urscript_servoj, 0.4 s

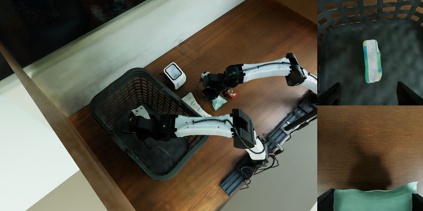R joints 50 150 135 -62 16 47, 393 151 29, 36 0 -93, 3 -100 1, 70. L joints 42 123 107 -42 24 38, 436 568 145, 62 2 -78, -1 -100 -3, 58. Camera 121 720 1011, 35 -28 -89, -64 -77 -1
servoj([0.8665, 2.6207, 2.3519, -1.0749, 0.2852, 0.8193]) # right
rq_move(79) # right
servoj([0.7405, 2.1555, 1.8600, -0.7351, 0.4235, 0.6557]) # left
rq_move(107) # left

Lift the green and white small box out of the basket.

rq_move(91) # right
servoj([0.7403, 2.2115, 1.8432, -0.7138, 0.3788, 0.6790]) # left
rq_move(110) # left
